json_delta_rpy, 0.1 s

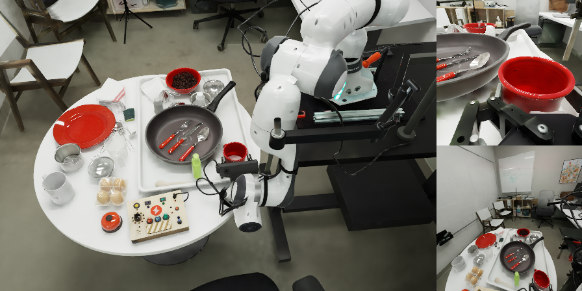R 363 111 53, -2 -98 -21, -100 1 3, 88. Camera 513 874 1072, -7 -63 -78, -99 12 -1

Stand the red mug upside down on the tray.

{}
